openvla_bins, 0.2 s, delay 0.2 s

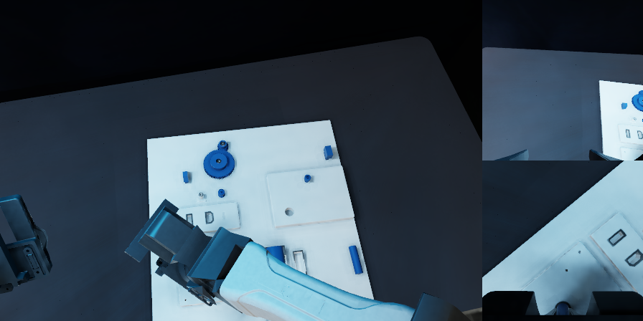R -56 202 707, -29 23 93, 54 -76 36, 13. L -288 108 527, -17 -41 90, 97 -21 9, 73. Camera 769, 0 -42 -91

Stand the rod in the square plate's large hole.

129 129 128 132 123 130 0 128 128 128 128 128 128 253
